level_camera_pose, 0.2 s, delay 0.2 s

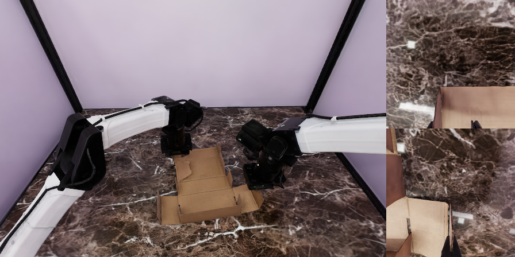R 183 534 348, -6 99 15, 99 3 16, 1. L -67 555 498, -5 97 23, 99 2 15, 31. Camera 580, -1 65 76, 100 1 0
R546633337494599515599503516001 L483639374495597523599502515031

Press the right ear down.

R546633337494599515599503516000 L484638375495597523599501515030
